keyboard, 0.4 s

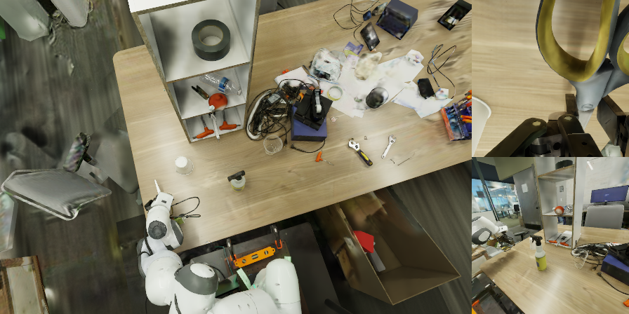R -344 1352 187, -20 85 48, -92 0 -39, 19. Camera 1427, 2 96 27, 100 -2 0

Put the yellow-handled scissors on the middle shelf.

> f2 x18
